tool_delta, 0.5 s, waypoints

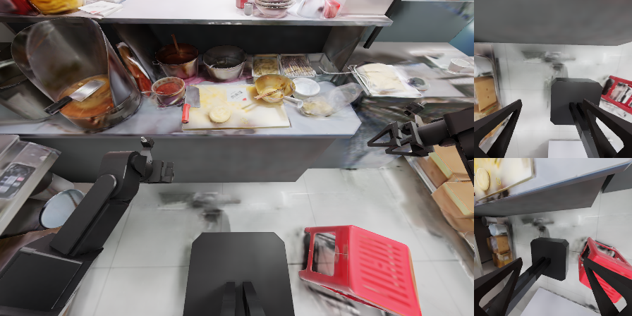R 468 391 274, -39 89 23, 91 40 0, 99. L -269 488 210, 0 98 22, 100 0 4, 99. Base. Camera 596, 1 86 51, 100 -1 0

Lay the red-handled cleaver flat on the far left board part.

R500500500 L500500500500500500501 B525499501
